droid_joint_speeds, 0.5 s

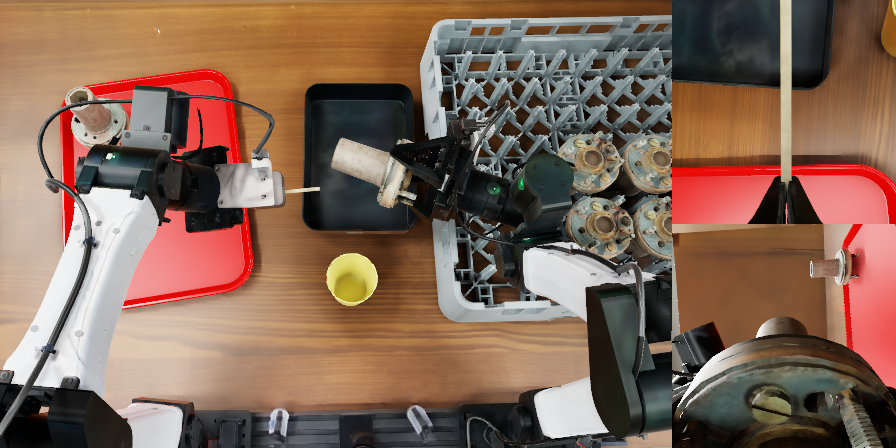R joints 5 95 32 61 -63 89, 337 -61 211, 35 94 -2, -4 0 -100, 93. L joints -5 87 70 -57 25 80, 315 144 183, 23 -44 -87, -97 -5 -23, 4. Camera 42 30 909, 30 -1 -95, -3 -100 0

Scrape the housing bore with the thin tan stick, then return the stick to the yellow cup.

[0.00, 0.00, 0.00, 0.00, 0.00, 0.00, 0.45, -0.39, -0.39, -0.49, 0.32, -0.21, -0.88, 1.00]
